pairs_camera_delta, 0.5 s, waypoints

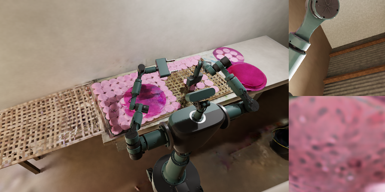R 447 -81 1591, -1 65 76, 86 -38 34, 65. L 245 -246 1357, 97 -20 11, -23 -93 29, 83. Camera 1182, 0 -65 -76

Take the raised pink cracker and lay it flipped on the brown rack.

R: position x=+0 y=-4 z=-4 grip=+14 | L: position x=+0 y=+0 z=+0 rotation rx=+0.1 ry=+0.0 rz=+0.0 grip=-1
